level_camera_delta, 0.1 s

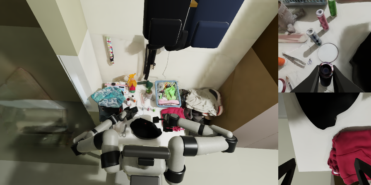R 232 1067 436, 0 100 -1, 4 1 100, 89. L 3 1150 585, 68 60 42, 32 28 -91, 20. Camera 1215, 2 82 57, 100 -3 0

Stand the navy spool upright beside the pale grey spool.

L507496512494485488494
